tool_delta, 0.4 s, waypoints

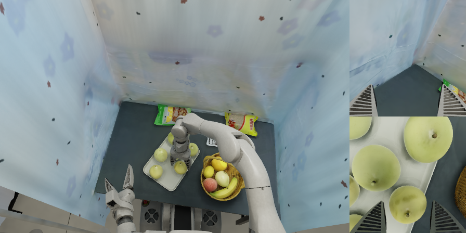R 48 1313 416, 2 97 -24, 95 -10 -31, 86. L -251 1138 320, -27 37 89, 85 -34 40, 119. Camera 1374, 1 87 48, 100 -1 0

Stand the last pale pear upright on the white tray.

R483524429509504522501 L500500500500500500499
